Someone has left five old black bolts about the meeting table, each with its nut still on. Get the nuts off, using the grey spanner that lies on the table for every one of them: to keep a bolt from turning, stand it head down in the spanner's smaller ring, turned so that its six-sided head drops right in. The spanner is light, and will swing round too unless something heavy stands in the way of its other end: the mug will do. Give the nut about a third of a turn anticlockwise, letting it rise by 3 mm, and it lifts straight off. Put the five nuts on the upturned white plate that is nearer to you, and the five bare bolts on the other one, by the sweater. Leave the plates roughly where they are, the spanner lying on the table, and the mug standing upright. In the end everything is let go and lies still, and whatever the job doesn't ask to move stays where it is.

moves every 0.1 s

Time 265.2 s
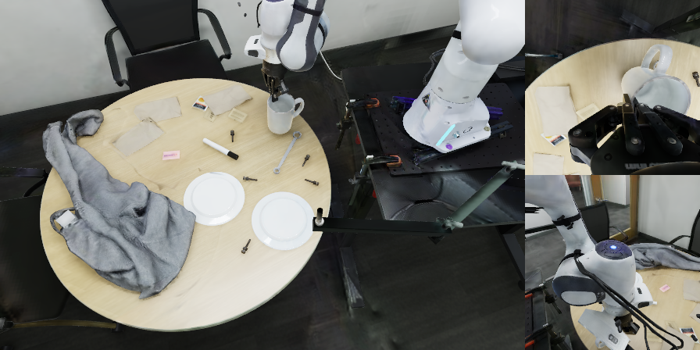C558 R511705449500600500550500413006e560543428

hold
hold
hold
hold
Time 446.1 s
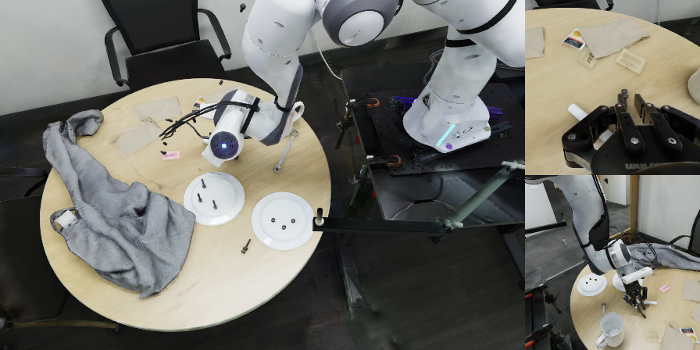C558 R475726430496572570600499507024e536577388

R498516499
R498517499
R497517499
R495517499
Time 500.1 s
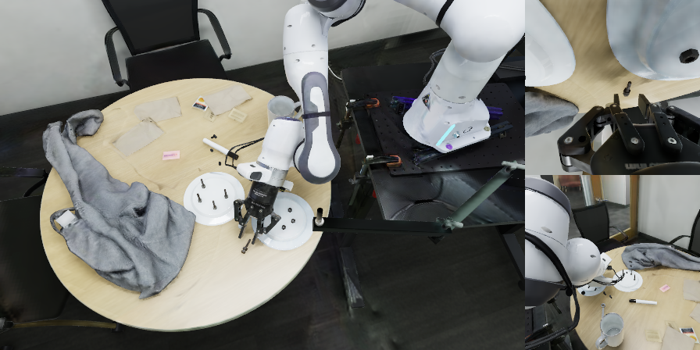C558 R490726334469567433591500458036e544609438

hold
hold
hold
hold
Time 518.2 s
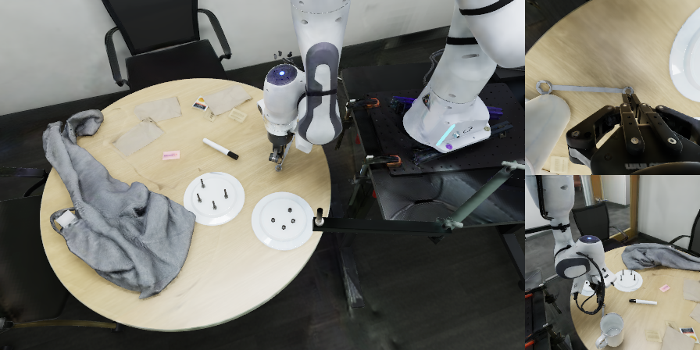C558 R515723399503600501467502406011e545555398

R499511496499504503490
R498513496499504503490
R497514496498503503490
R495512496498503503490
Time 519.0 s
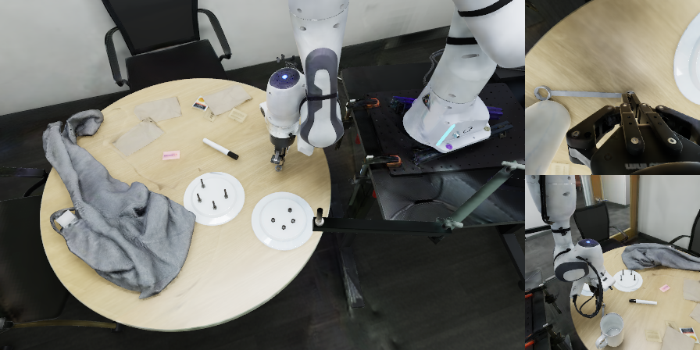C558 R516725400502600501466502406011e543557398

R493505495499503503490
R494505496499502502490
R496504498
R498503499
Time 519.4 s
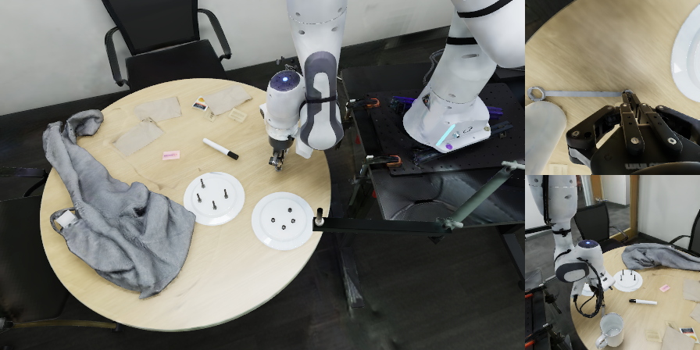C558 R514727398500600500464501407011e542559398

hold
hold
hold
hold
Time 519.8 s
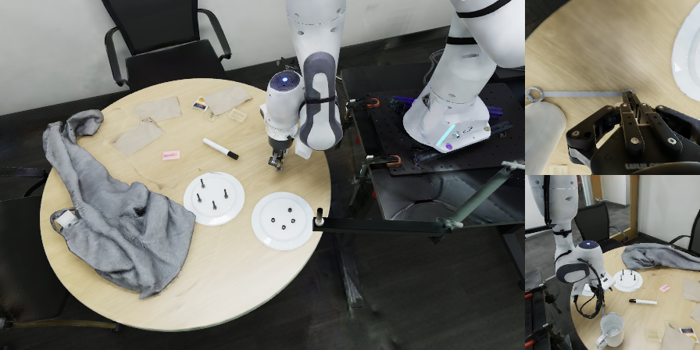C558 R514727398500600500464500407011e542560398

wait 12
R500500501
R500501501
R500502501
R500502501
R500503501
R500504501
R500505501
R500506501
R500508501
R500509501
R500509501
R500508501
R499508501
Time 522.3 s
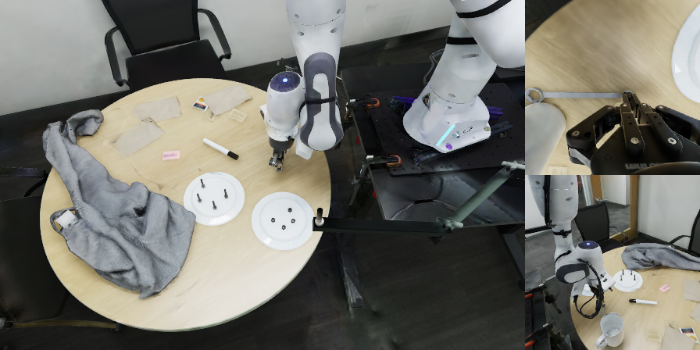C558 R515728398501600500464500407011e542560398

R498507501
R498507501
R498505501
R499504501
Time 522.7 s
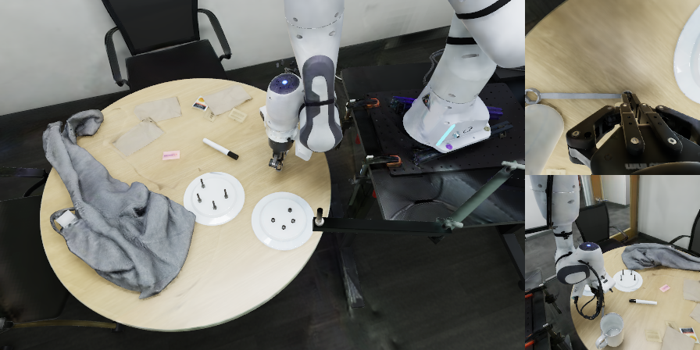C558 R514729398500600500464500407011e541561398

hold
hold
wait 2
R500500500500483500490
R500500500500467500490
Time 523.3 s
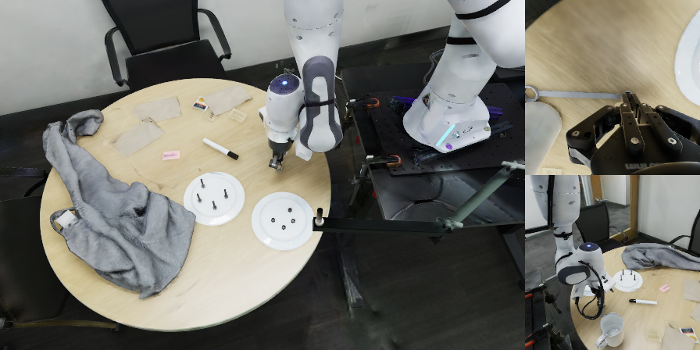C558 R514729398500600500471500404011e541562399

R501500501500451500490
R501500503500442500490
R501499503500436500490
R500499503500434500490
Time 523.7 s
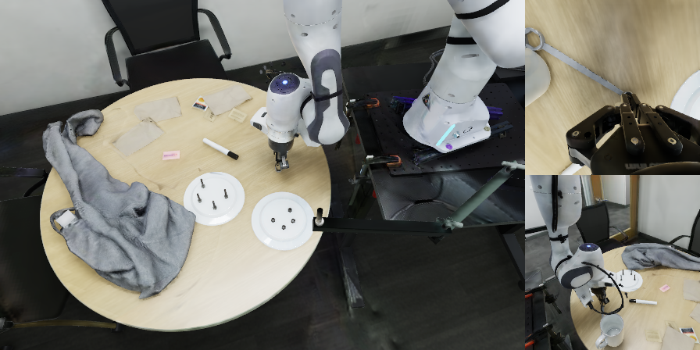C558 R514729398500600499528499404011e541562400

R500499503501433500490
R499499503501432500490
R499499502501432500490
R499499502501432500490
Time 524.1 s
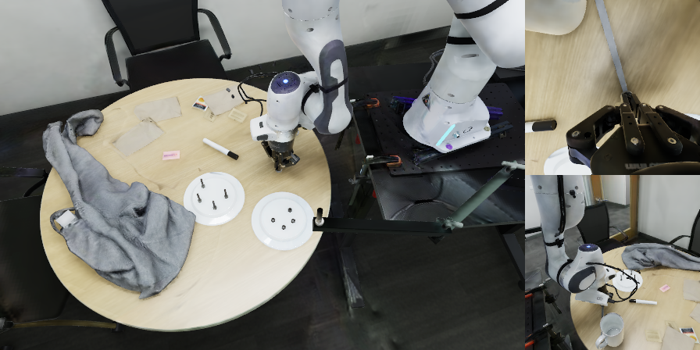C558 R514729398499600498583500444011e541562403

R499499503502432500490
R499499504502432499490
R499499504503434499490
R499500505503436499490
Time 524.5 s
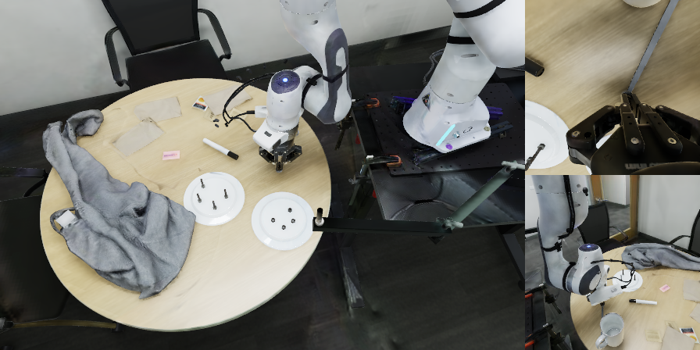C558 R515729398500600498600501510011e541563406

R499500504503443500490
R498499502502448500490
R498499501502458500490e502499514
R498499501502466500490
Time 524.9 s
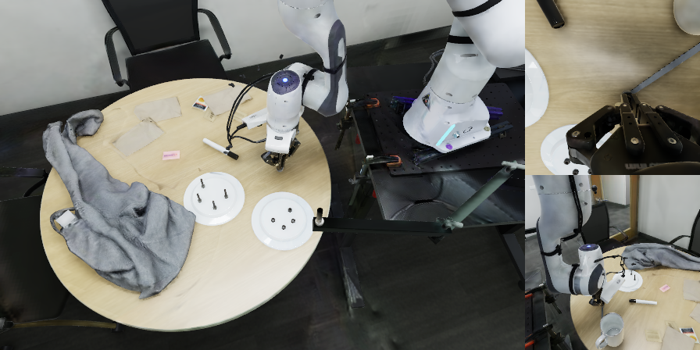C558 R515729398500600499582501557011e541563409

R498498501502478500490
R498497500502487499490
R498494499502494499490
R499490498501496500490
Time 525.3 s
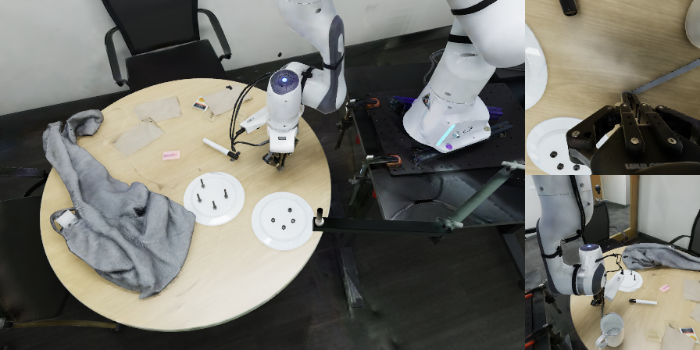C558 R515729399500600499574501567011e542563412

R500486499
R500483499
R501478499
R502475500
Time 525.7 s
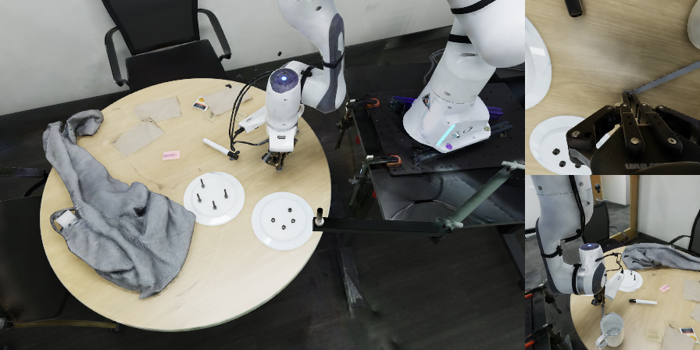C558 R514728398499600498574502568011e542562413

R504471501
R505469501503499499490
R506465501503500499490
R506461501503500498490
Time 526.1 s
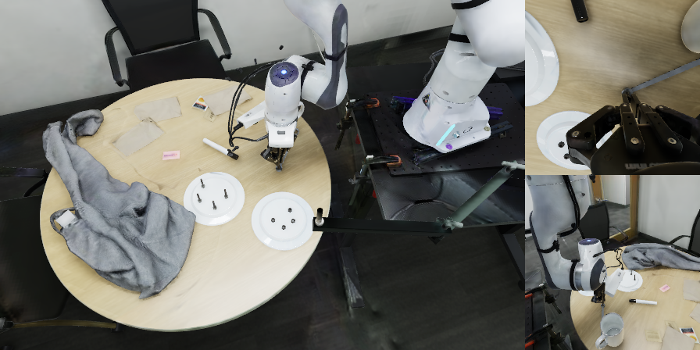C558 R513722398499600498573502568011e545557416

R506465491502505498490
R507470481502510498490
R507478469502517498490
R507484459503522498490
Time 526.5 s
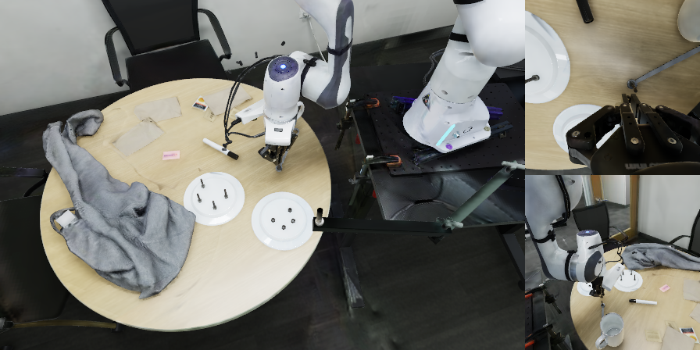C558 R512717393499600497580503560011e548552416

R506488453504525498490
R504489451504526498490
R503490453504527498490
R501490456504527498490
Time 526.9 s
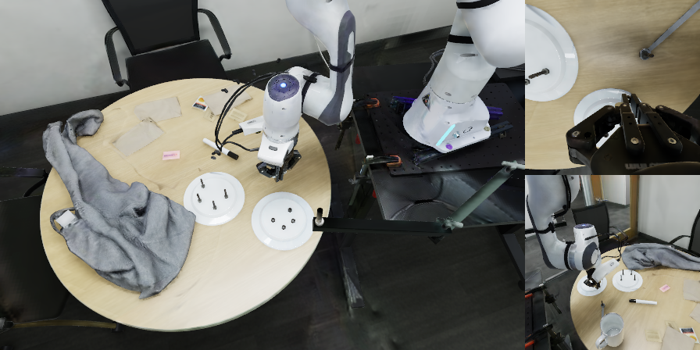C558 R513716377500600497592501538011e547552405

R499490458504528499490
R497491458504528499490
R497501463504524499490
R498510470504520499490
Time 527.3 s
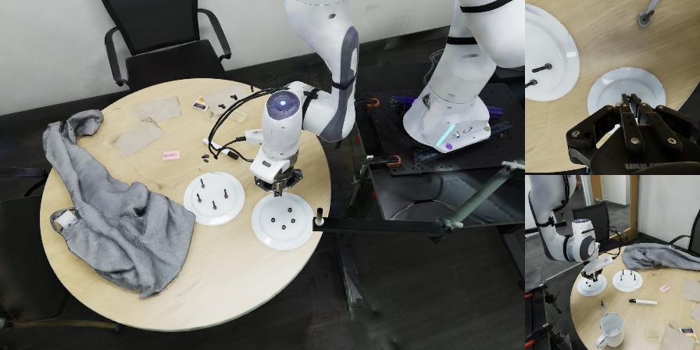C558 R512716365500600497599501514011e546552396

R499517477504516499490
R499519485503512499490
R498520492503508499490
R497518496502505500490
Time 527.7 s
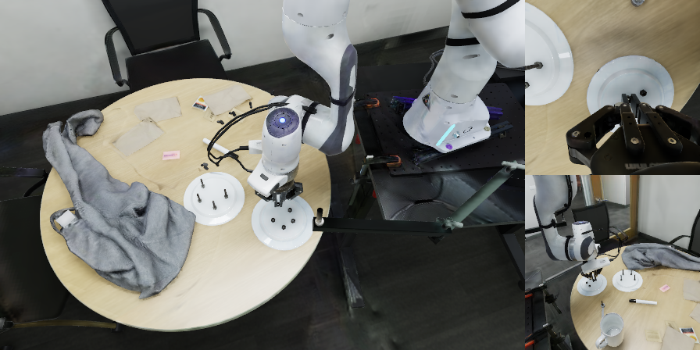C558 R512721360501600499600499504011e545556390

R497516498502504500490
R497513497501503501490
R497511496
R497509495
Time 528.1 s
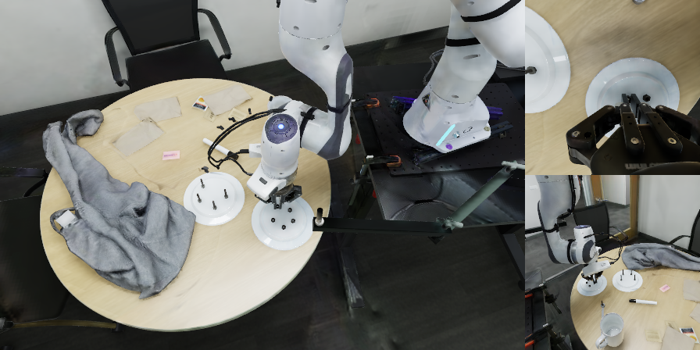C558 R512725361501600500600499503011e543560388

R497509495
R497509495
R498506496
R498504496
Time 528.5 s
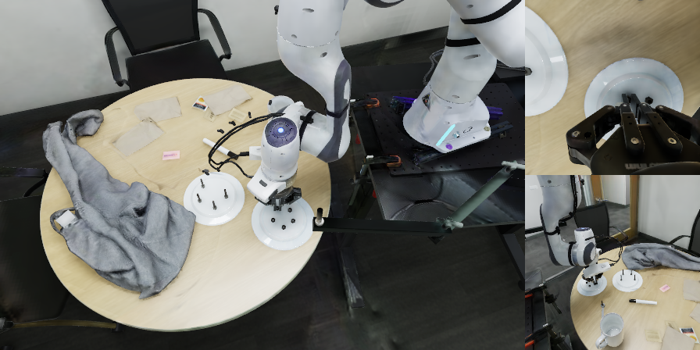C558 R512728360501600500600499503011e542562386

R498501496
R497499496
R497498496
R498498496
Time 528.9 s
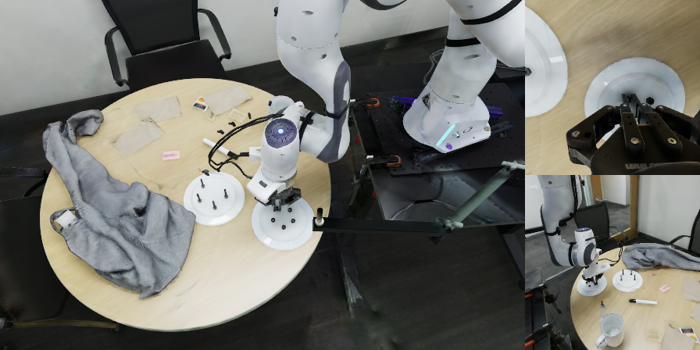C558 R512728360501600500600499502011e542563386

R499498496
R499498497
R500498499
hold
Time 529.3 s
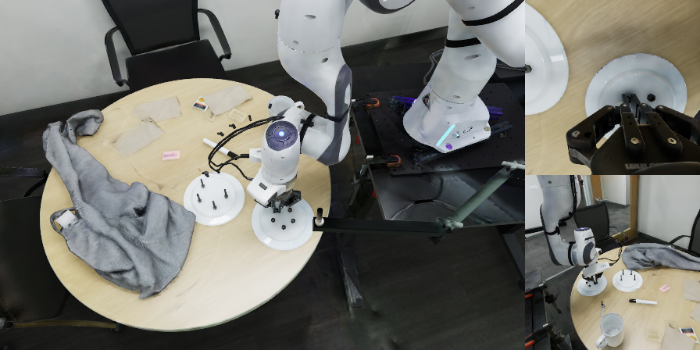C558 R512728359500600500600500502011e542563384

R500498502
R500498502
hold
hold
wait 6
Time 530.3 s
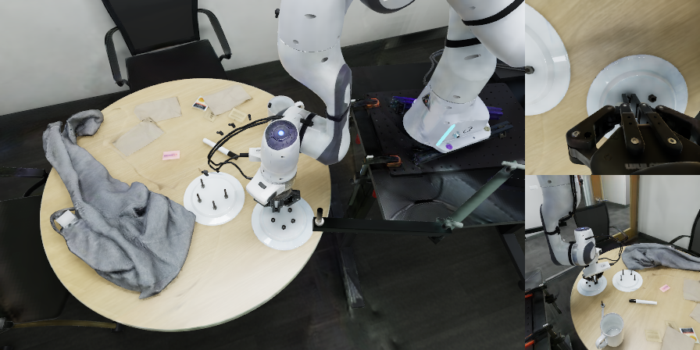C558 R511728359500600500600500501011e542562384

R502500500
R502500500
R502500500
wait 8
R500500501500500500514
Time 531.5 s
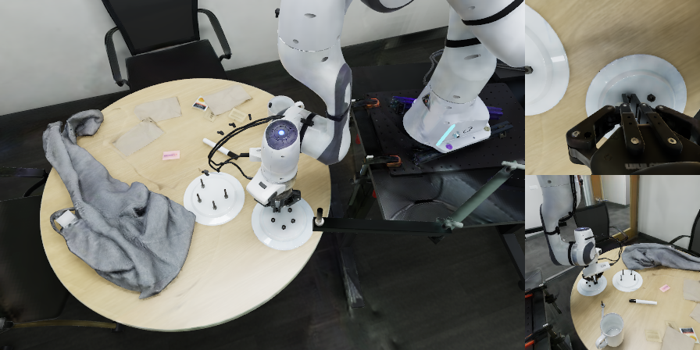C558 R511728359500600500600500501011e542562384

R500500501500500500514
R500500501500500500513
hold
hold
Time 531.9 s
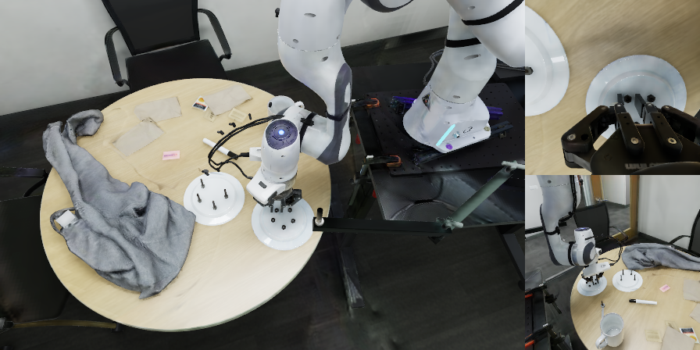C558 R512728359500600500600500501025e543562385

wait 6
R500491500
R500482501
R501467515500501500515
R502456530501503499515
R504463545502505499512
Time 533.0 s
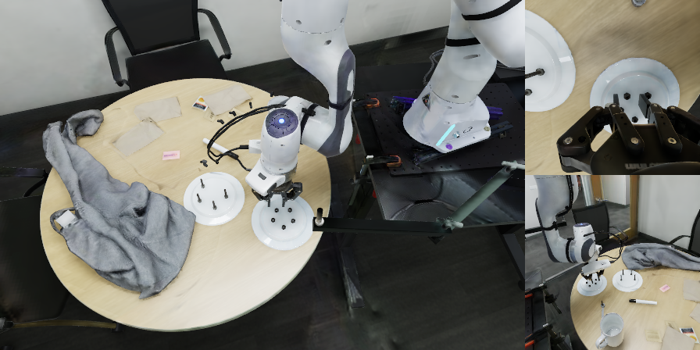C558 R511721363499600498600501500039e545556389

R506473553502506499500
R508485554502506499500
R509494551502505499500
R507498550501505499500
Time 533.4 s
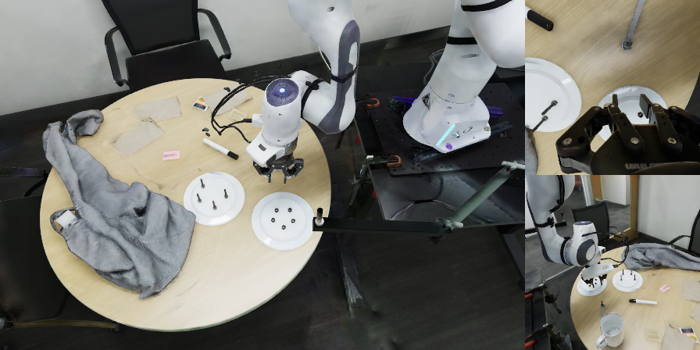C558 R512716379501600500600499493041e548550399

R504499548500505500500
R501499533500503501500
R500505529499502501500
R500509524500502501500
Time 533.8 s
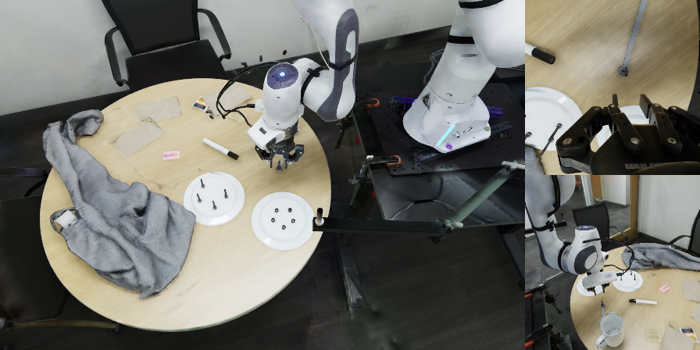C558 R514716391501600500599499488041e548550405

R500513522
R500515520499501501500
R499515513
R498517507
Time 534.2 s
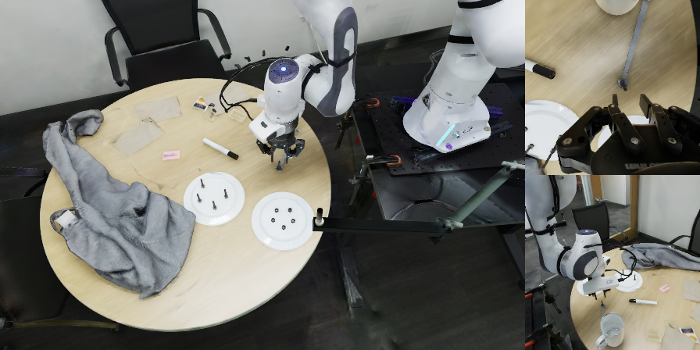C558 R515717396502600501599499486041e548551407

R496518503
R495520501
R493520501
R492521501
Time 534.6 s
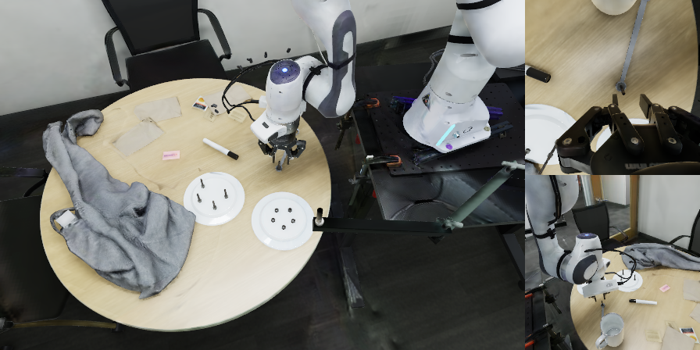C558 R516720397502600499599498485041e546553408

R491521500
R491520500
R492517500
R492515500
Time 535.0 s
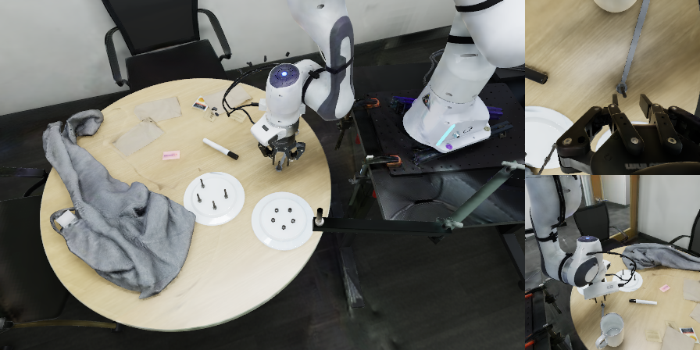C558 R516722397502600499599498486041e545555407

R492512500
R492511500
R492510500
R492510500
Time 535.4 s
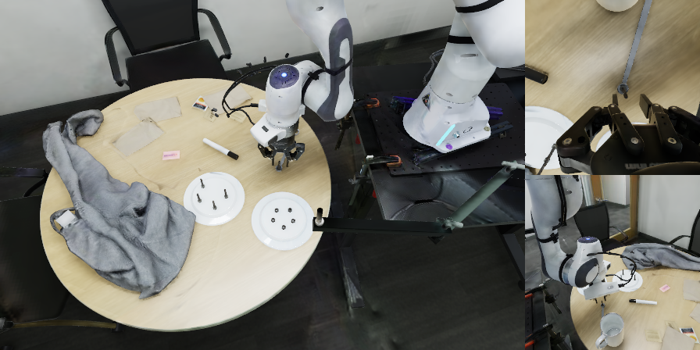C558 R515723397501600499599499487041e544556406

R493509500
R495507499
R497504499
hold
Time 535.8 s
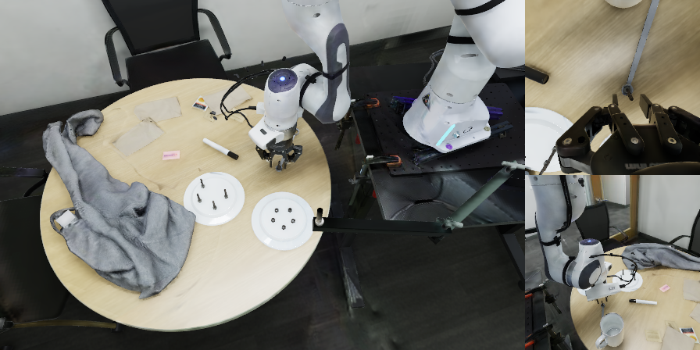C558 R513726396501600500599499487041e543559406

hold
R501498501
R501497501
R501498501
R501498500
R501498500
R501498500
R501498500
R501498500
R501498500
R501498500
R501498500
R501498500
R501498500
R502498500
R502498500
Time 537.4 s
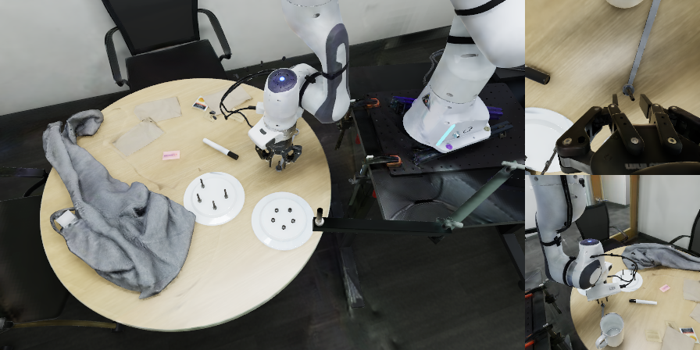C558 R513726397500600500599500487041e543559405

R502499500
hold
hold
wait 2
R501500504500500500494
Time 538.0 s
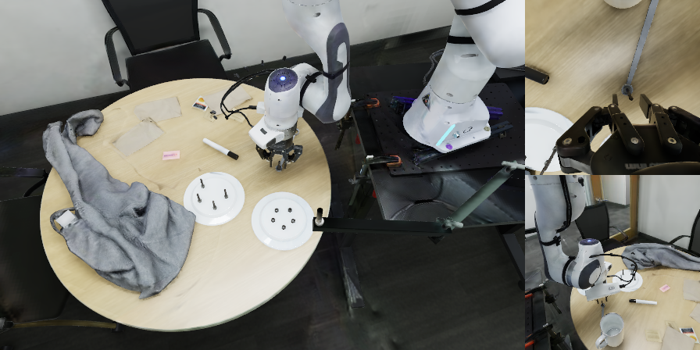C558 R514725397500600500599499487040e543559406

R502500507500500500494
R502500507500500500462
R502500506500500500466
R501500503500500500470
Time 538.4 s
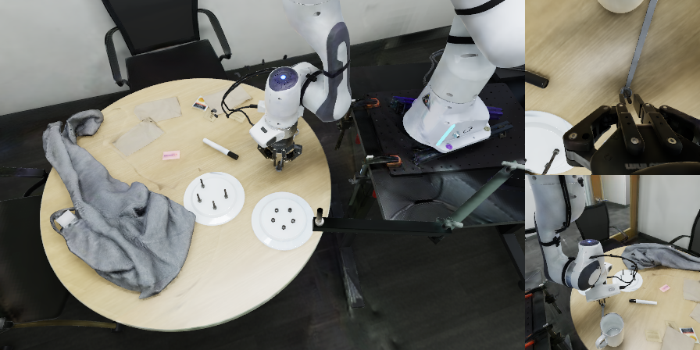C558 R514725398501600500599499486016e543559406

R500500502500499500480
R500500501500499501490
R500500501500499501494
R500500501500499501494
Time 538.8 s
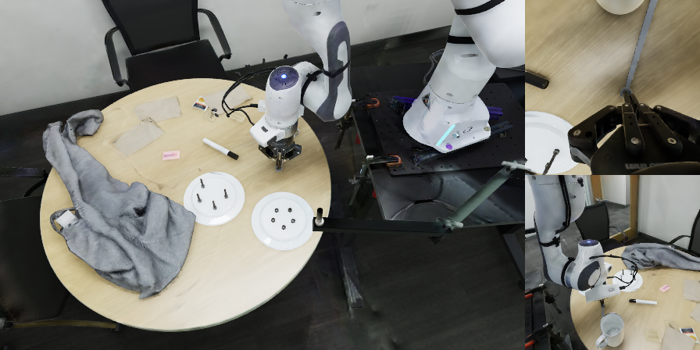C558 R514725398500600500599500486007e543558406

R500500500500499500494
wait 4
R501497500
R504494500
R504476500
R503459500
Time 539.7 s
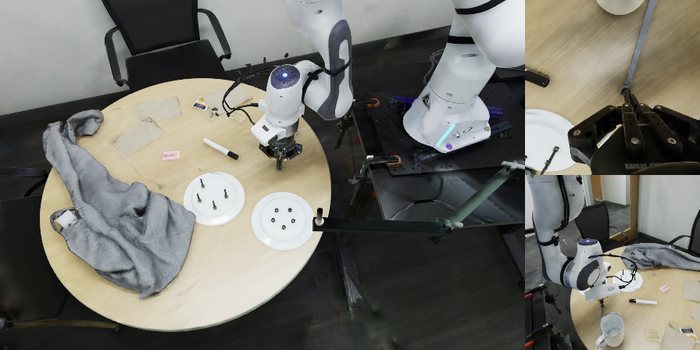C558 R514723398500600499599500487007e544557406

R503462501
R504471504
R506484506
R507494504
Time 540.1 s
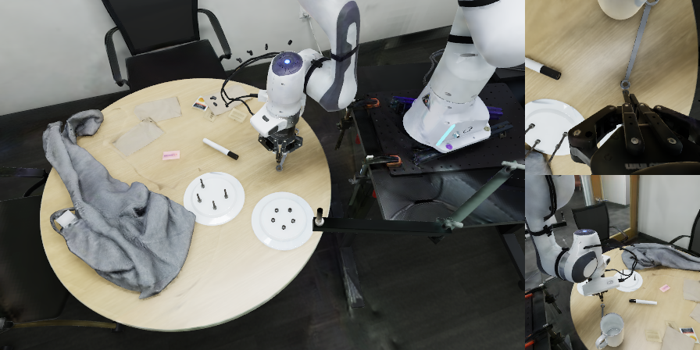C558 R514715398498600499599501487007e549549409

R506499503
R504500502
R502500503
R500499503
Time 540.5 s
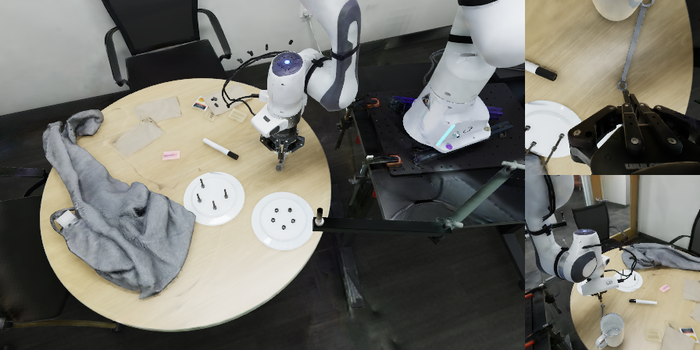C558 R515715398500600499599500487007e549549410

R499499502
hold
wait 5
R494499498500503500494
R489497496500506500494
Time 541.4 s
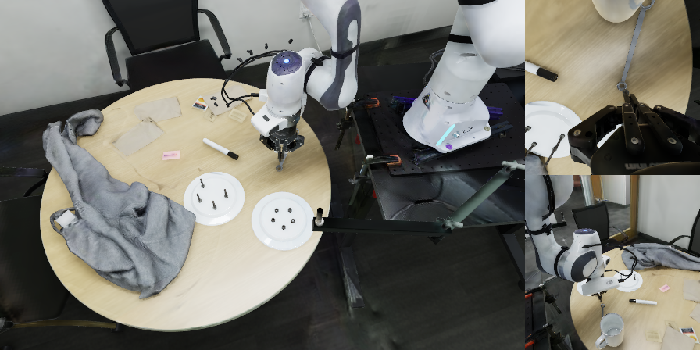C558 R515715398501600500599499487007e550548411

R475498491500514500494
R462499487500521500494
R466500489500518500494
R462502486500520500494
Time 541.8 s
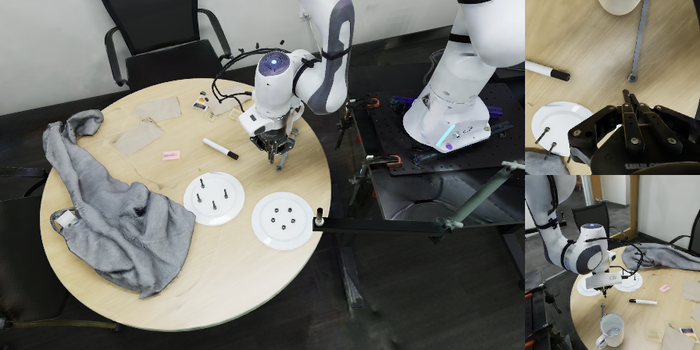C558 R507713395500600500596500473007e550548411

R460505485500522500494
R467507488500519500494
R463510486499521500494
R460512484499523499494
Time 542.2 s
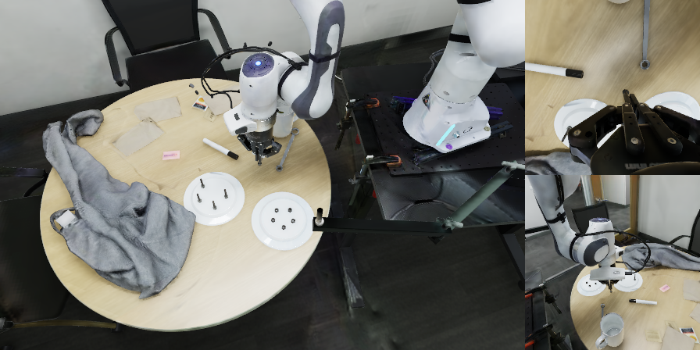C558 R498711393500600501590501456007e549549410

R467513486499519499494
R462513483499520499494
R459514482499523499494
R466514484500519499494
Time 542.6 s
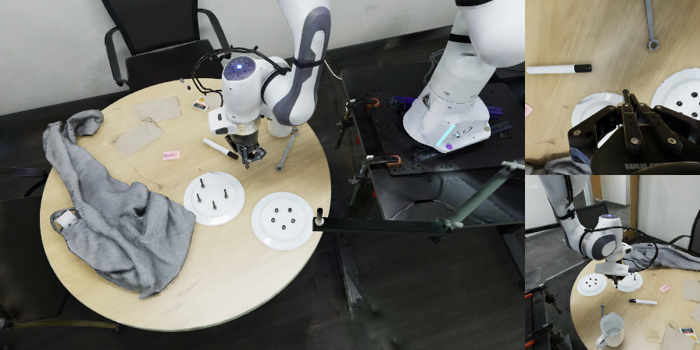C558 R488711389500600500580500441007e547552409

R462514483500521500494
R459514481500523500494
R465514485500519499494
R464515485500519499494
